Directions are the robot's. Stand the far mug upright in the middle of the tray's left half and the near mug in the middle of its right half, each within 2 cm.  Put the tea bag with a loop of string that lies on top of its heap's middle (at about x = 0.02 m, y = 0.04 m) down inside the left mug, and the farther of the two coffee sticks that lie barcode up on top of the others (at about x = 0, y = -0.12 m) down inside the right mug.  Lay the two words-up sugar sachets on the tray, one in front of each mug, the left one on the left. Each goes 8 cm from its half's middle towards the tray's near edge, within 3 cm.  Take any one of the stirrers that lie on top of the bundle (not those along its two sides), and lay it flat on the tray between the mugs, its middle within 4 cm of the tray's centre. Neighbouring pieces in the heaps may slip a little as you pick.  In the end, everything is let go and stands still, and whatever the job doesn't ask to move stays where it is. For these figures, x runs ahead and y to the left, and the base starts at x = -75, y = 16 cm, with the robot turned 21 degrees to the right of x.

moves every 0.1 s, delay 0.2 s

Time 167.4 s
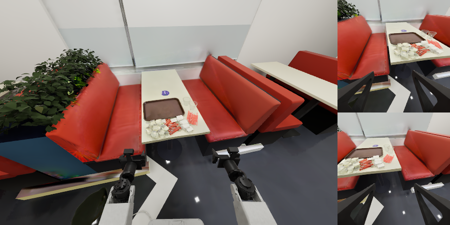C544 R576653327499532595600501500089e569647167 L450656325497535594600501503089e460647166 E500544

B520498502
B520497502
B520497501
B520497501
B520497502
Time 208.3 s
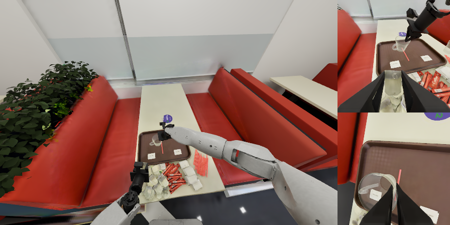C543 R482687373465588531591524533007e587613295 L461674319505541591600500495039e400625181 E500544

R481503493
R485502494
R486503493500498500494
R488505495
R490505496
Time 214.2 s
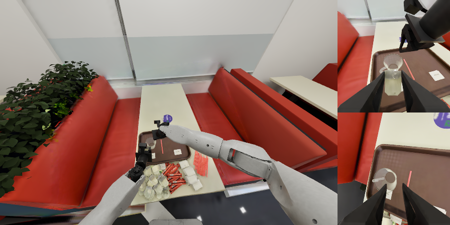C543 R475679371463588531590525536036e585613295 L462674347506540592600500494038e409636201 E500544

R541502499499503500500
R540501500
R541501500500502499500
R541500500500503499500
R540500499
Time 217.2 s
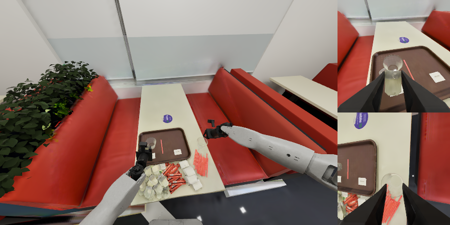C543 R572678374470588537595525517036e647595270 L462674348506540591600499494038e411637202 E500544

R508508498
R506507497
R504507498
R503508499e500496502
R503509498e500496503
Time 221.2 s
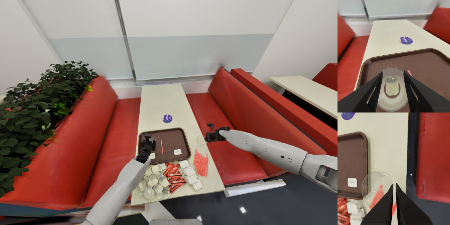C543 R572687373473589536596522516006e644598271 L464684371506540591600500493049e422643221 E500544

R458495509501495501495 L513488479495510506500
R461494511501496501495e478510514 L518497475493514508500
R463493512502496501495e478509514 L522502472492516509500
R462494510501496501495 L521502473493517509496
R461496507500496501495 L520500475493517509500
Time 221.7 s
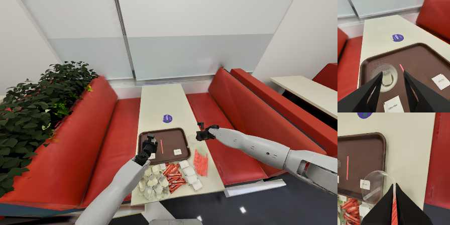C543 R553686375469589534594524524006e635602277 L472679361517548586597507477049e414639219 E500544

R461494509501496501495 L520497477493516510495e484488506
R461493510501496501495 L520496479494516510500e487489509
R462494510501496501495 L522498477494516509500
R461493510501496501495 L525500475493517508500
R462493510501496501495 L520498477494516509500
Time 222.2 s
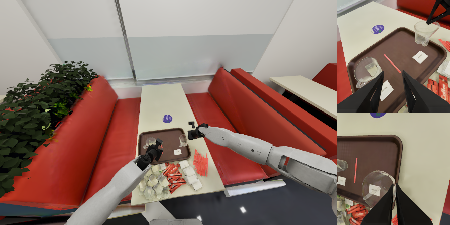C543 R537687377467589532593523529006e625605284 L484681348532563571584516448044e405634221 E500544

R463494510501496501495 L519496480494516510500
R472499509502497501495 L521496479494516509500
R479503507 L521496480494516509500
R490504504e492495508 L520496480494516509494
R496503504e497493507 L521496481494516509494
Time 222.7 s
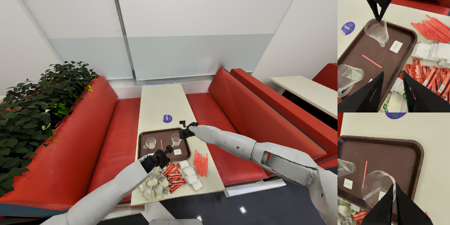C543 R521689378465589530590523536006e614607289 L497684334540577549562517423044e400629230 E500544

R501496507 L521495482495515509495
R501493508 L522495482495516509500e500484539
R500494505 L523495481494516508500e503483542
R500494504 L525495481494517509500e505476552
R501494505 L525496482494517509500e506464567
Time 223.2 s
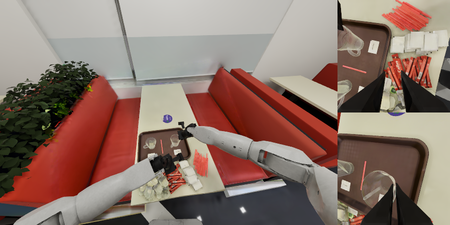C543 R520692379465589530590523536006e612607291 L508686321538588528536513408036e399624244 E500544

R501494505 L525498481494517509500e510458573
R500495504e502491505 L519499485495515508500e509460565
R499495503e502490506 L514506488496513508500e512467556
R500494504 L511510491497511507500e513474545
R499496501 L509511495498508506500e513481535
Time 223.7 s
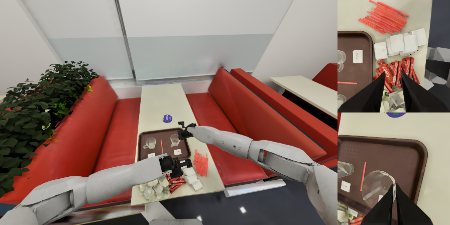C543 R520691380465588531591523535006e612606291 L517687312535593514518508402036e401616261 E500544

L506506501499505504500e510488522
R500501498 L504501506
L502502506
L499507501
R500497501 L499508499
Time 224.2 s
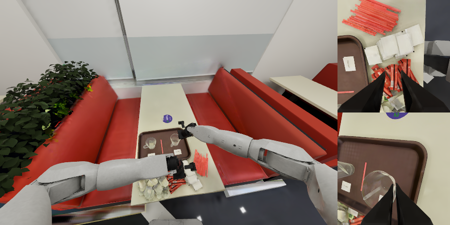C543 R520691380465588531591523536006e612605292 L521691311530595508508506400036e405611272 E500544

R500497501e501492504 L500507497
Re501492504 L501506498
R500497501 L501505499
R500498501 L500503500
hold
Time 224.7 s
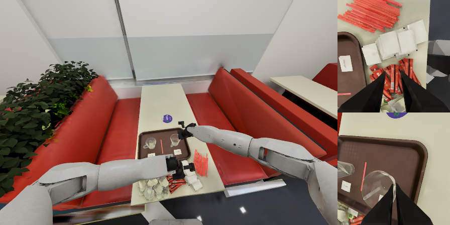C543 R520691380465588531591523536006e612603293 L520695311530595507508505400036e406611272 E500544

R500501498
hold
hold
R500497501
R500498501
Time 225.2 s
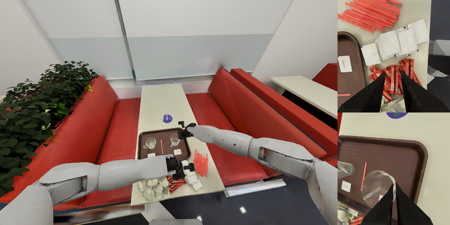C543 R520691380465588531591523536006e612603293 L520695311530595507508505400036e406612272 E500544

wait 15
L501498500
hold
hold
R500499500 L500500499
R499500500 L500502499
R499503500 L501506498
R499505500 L501510497
R500506499 L502512496
R498505497 L502512496
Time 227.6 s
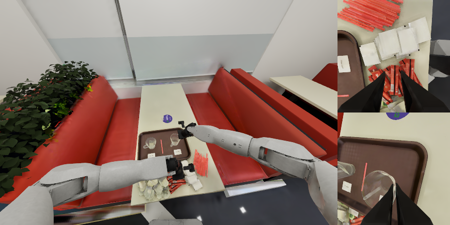C543 R520691380465588532590524535006e612603293 L520697311530595508509506401036e406612271 E500544

R498503497 L502510498
R498502497 L502509500
R498502498499499500532 L501506500
R499501498499499500532 L501504500
R499502497499500499525
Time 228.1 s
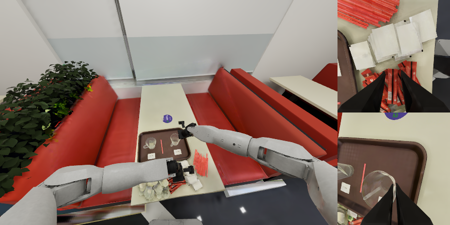C543 R520692381464588532590524535009e612603294 L520703310530595508508505400036e408615271 E500544

R501502498500500499506 L501499499
R501494498 L501498499500500499479
R500488498 L501498499500500499479
R502476499 L500498500500500500490
R506468499 L501498499500500500492
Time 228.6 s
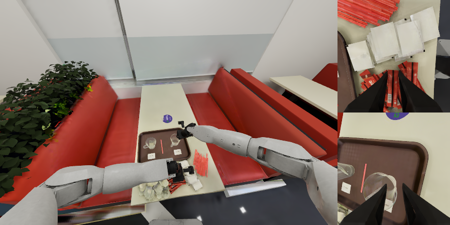C543 R519691380464588532590524536036e612603294 L520704310530595508508505401025e408615270 E500544

R516468498504502499507 L500494500500500500492
R523474494507502498507 L500491500500500500492
R531486486508503497508 L500482500
R537496481508503496505 L499474502
R538500478508503497507 L496470507502497497490
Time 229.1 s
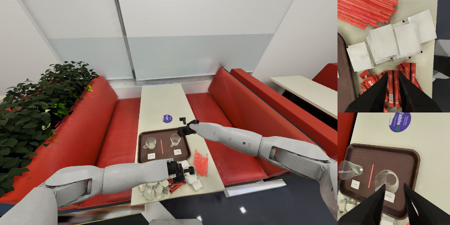C543 R522678379465586538591521536043e621599291 L521703309530595507508505400025e408615270 E500544

R537500478508503497505 L495470513503495495490e485493492
R537498479508504497507 L490478517504492492490
R536496480508504497505e529499470 L487485516505491490490
R536496479509503497507e528499468 L485489515505489488490
R536499477508504497505 L484490515505488487490
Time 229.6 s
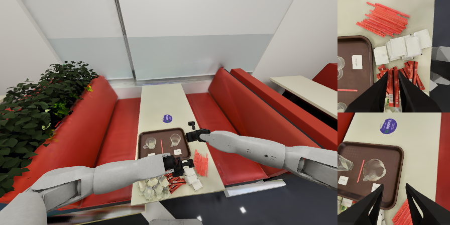C543 R538676370471580552593511534052e636597280 L520689316538591516517511402025e402613267 E500544

R535500477507504497505 L485488518505488487490
R533499480507503497500 L485488518505489487490e483496479
R525498486506502498500 L487487519505489487490
R518498490504502498500 L486486521506488487490
R510499495 L486486521506488487490
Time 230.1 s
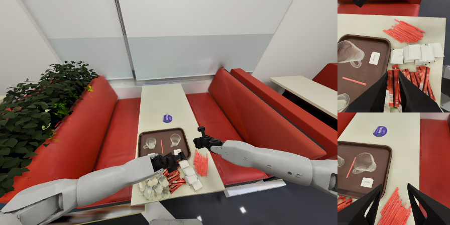C543 R553674362477573565595503531059e647596268 L514683326553577535538515409025e394614255 E500544

R503499497 L487489518506489487490
L486489518506488487490
L487488519505488487490
L486488521505488487490
L486488522506488487490
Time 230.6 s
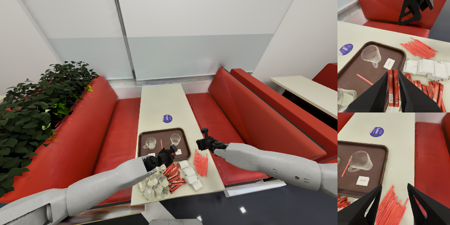C543 R557674360479571567596501529059e650595265 L509675337560557555559514421025e390615247 E500544

L487489520506489487490
L489491516504491489490e504509486
L492494512503493492490e505508489
L495495509503494493490
L498496506502495494490
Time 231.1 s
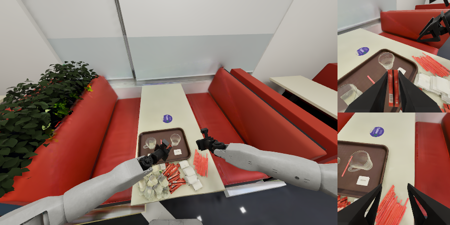C543 R557674360479571567596501529059e650595265 L501669348559538572575507435025e390617241 E500544

L497495507501496495490
L496494508502496496490
L496494508502496496490
L498497504501498497490
L499497503500498497490
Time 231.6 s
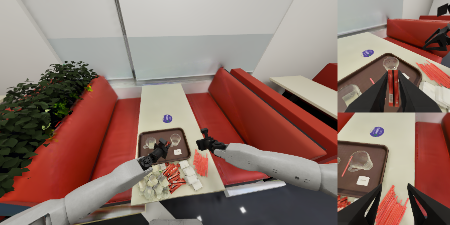C543 R557674360479571567596501529059e650595265 L499666352556529578581503441025e392620239 E500544

L498495506501497497490
L498495506502497497490
L499497503
hold
hold
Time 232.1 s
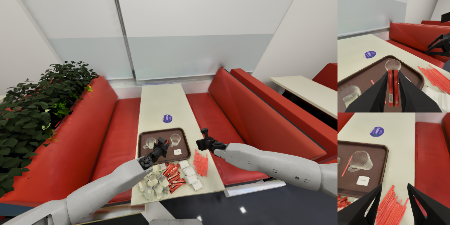C543 R557674360479571567596501529059e650595265 L499666353554525580583501444025e393621238 E500544

L500498502
L500498501
L500498501
L500497501
L500498501
hold
L500498500
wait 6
L502499504
L505499508
L511500516
L517498523
L522498528
L524498529
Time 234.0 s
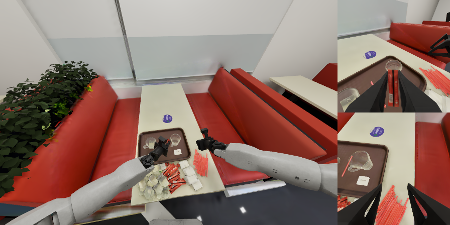C543 R557674360479571567596501529059e650595265 L500667357553525581583501445025e396623241 E500544

L523498530
L523498530
L523498530
L523499529e531509518
L523500527e531508516
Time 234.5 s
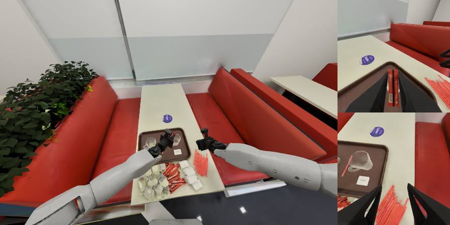C543 R557674360479571567596501529059e650595265 L509667372553525581583501445024e408627251 E500544

L522501526
L517509517
L512511512
L505517503
L501522498
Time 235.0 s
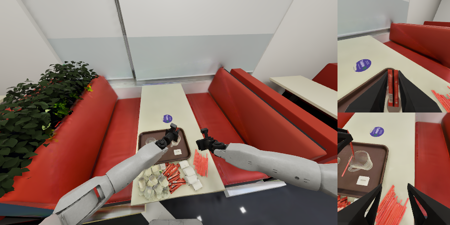C543 R557674360479571567596501529059e650595265 L518669384554524581583500445024e420630258 E500544

L499523495
L498524494
L501517494
L502512495
L502505497
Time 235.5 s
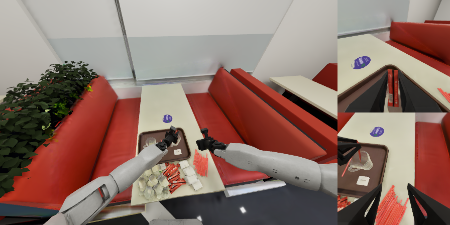C543 R557674360479571567596501529059e650595265 L517678384553525581584501445025e423632259 E500544

L502501498
L502500498499501500514
L501500498499501500513
L501500499500501500510e503502496
Le503502497
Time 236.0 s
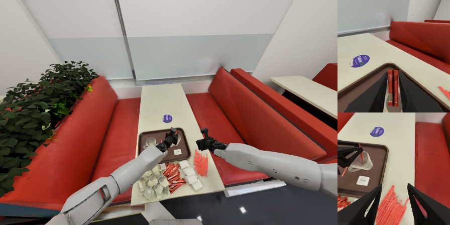C543 R557674360479571567596501529059e650595265 L517680383553525581583500445030e424632258 E500544

L501497497
L500492496
L496481495500500500508
L493473494500500500508
L487473490500500500518
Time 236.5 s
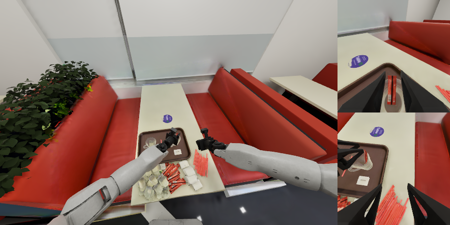C543 R557674360479571567596501529059e650595265 L518678382554525580583500444037e423633257 E500544

L484475486500499500514
L485484485500499500512
L488492486500500501506
L491495490
L492496493
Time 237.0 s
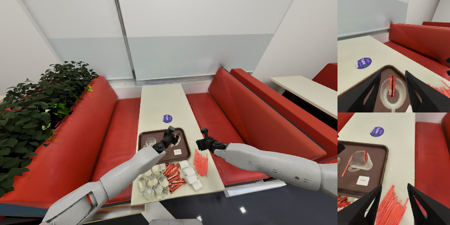C543 R557674360479571567596501529059e650595265 L514668376554525580583500444058e414630253 E500544

L494494495
L495496497
L494496497e498501492
L494495496e497500492
L495496494
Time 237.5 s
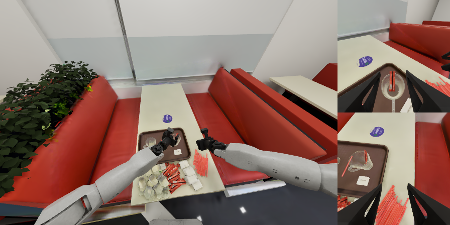C543 R557674360479571567596501529059e650595265 L512667373554525580583501444060e411629250 E500544

L497498496
L498498499
L498498500
L499498500
L498498500
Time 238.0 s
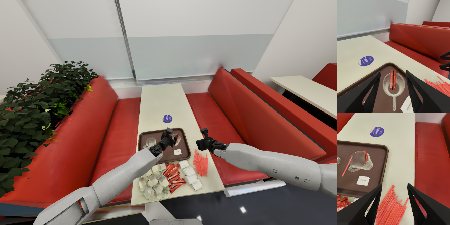C543 R557674360479571567596501529059e650595265 L510666372554525581583500444060e410630248 E500544

L498498500
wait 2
L500498501
L500498501
L500498501
hold
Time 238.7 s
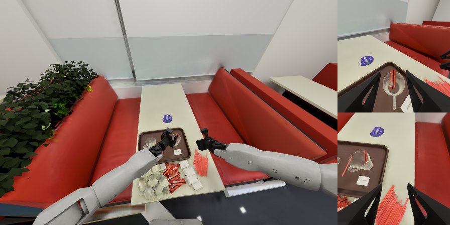C543 R557674360479571567596501529059e650595265 L510666371554525581583500444060e410630248 E500544

hold
hold
hold
hold
hold
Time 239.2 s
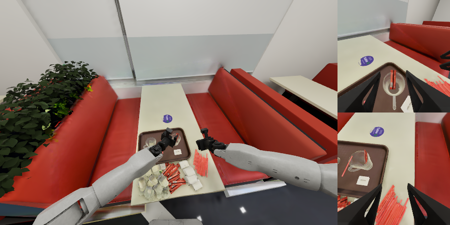C543 R557674360479571567596501529059e650595265 L510666371554525580583500444060e410630248 E500544

hold
hold
hold
hold
hold
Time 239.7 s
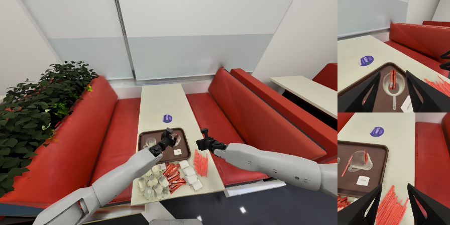C543 R557674360479571567596501529059e650595265 L510666371554525580583500444060e410630248 E500544

done
